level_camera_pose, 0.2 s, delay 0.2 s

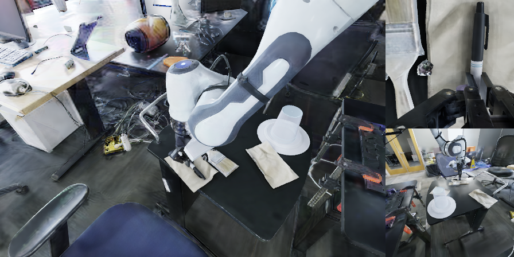R -17 558 420, 2 100 0, -78 1 -62, 11. Camera 577, -1 70 72, 100 1 0
R496640355502600500422501438011

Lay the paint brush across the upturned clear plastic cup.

R495640355501600500422500438034
